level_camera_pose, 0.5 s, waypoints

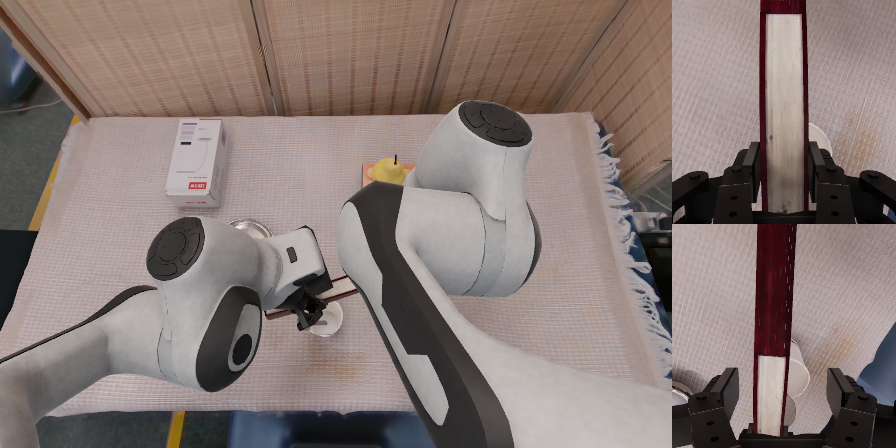R 69 615 204, -21 97 -9, 38 0 -92, 55. L -49 676 173, 36 93 9, 33 -4 -94, 27. Camera 873, -2 91 41, 100 2 0
R517654301479597491538500408055 L488669293536593509533496406027

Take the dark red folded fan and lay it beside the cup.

L486667288535593514538500407000
